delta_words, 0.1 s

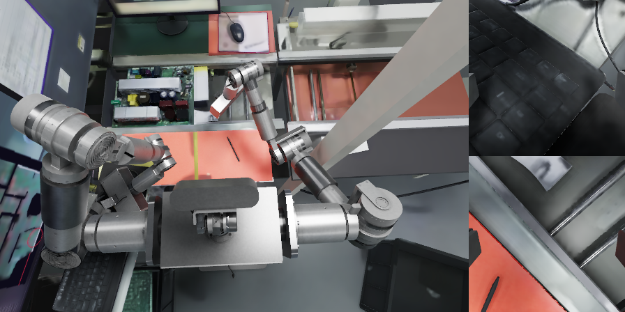R -57 1026 528, -17 97 16, 64 -1 77, 77. L -438 877 84, -79 48 -38, -51 -18 84, 75. Camera 1248, -1 96 29, 100 1 0

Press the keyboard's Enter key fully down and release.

R right 0 close 2 L down 5 tipaway 0
